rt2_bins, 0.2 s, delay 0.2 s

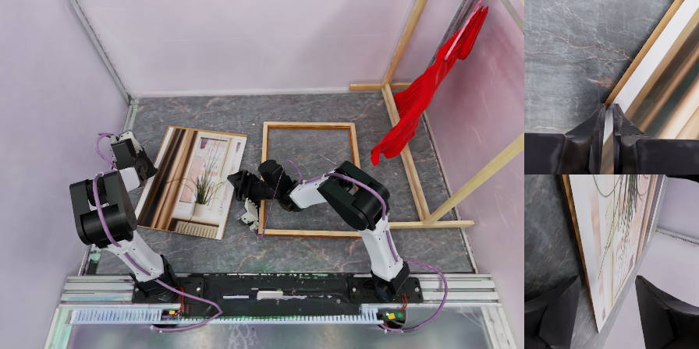R 330 129 33, 16 88 -45, 7 44 89, 55. L 398 426 26, 70 18 -70, 41 -90 17, 9. Camera -163 10 952, 50 3 -87, 0 -100 -3

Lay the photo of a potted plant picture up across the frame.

0 128 128 128 128 128 128 96 127 123 128 128 129 128 231
